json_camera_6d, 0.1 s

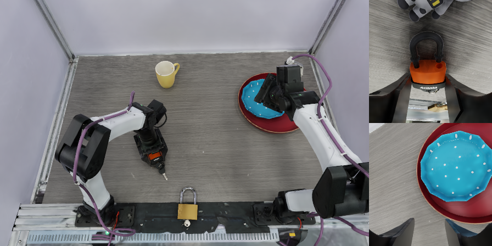R 280 -81 934, -1 -25 97, 92 38 11, 48. L -108 137 1006, 7 57 82, 92 -35 17, 48. Camera 954, -3 -49 -87
{"right": {"position": [0.280, -0.081, 0.934], "rotation": [0.398, -0.890, -0.223, 0.917, 0.383, 0.109], "gripper": 0.048}, "left": {"position": [-0.108, 0.137, 1.006], "rotation": [-0.383, -0.742, 0.551, 0.921, -0.352, 0.166], "gripper": 0.048}}

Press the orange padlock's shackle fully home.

{"right": {"position": [0.255, -0.082, 0.925], "rotation": [0.339, -0.889, -0.306, 0.938, 0.298, 0.175], "gripper": 0.030}, "left": {"position": [-0.109, 0.120, 0.977], "rotation": [-0.302, -0.853, 0.426, 0.951, -0.298, 0.079], "gripper": 0.003}}
